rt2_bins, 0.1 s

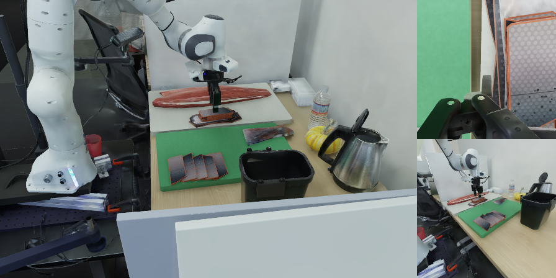R 515 187 90, 0 0 -100, 0 100 0, 66. Camera 285 -944 741, 15 81 -57, 98 -18 0

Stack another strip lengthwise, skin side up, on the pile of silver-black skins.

0 122 118 128 129 126 113 64
